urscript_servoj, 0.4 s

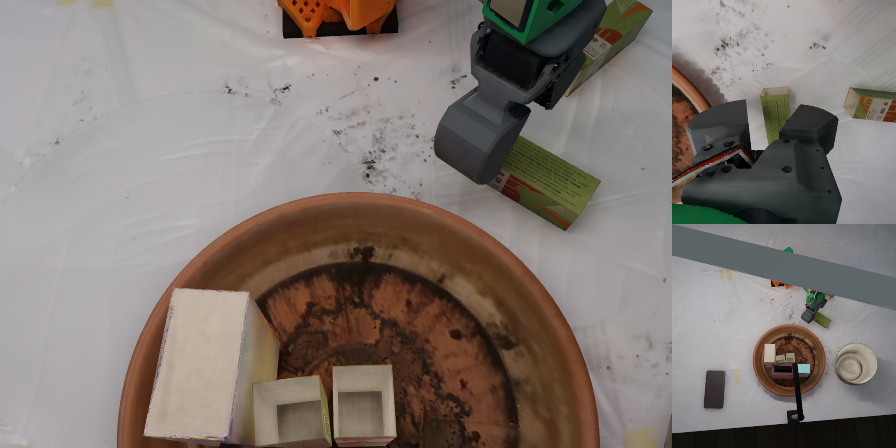R joints -36 -6 19 74 -77, 145 115 56, 5 2 -100, -71 70 -2, 47. Camera 363 -8 359, -42 -1 -91, 4 100 -3
servoj([-0.6198, -0.0975, 0.3305, 1.2921, -1.3432])
rq_move(156)

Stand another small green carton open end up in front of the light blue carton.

servoj([-0.6310, -0.0409, 0.3089, 1.3052, -1.3515])
rq_move(154)
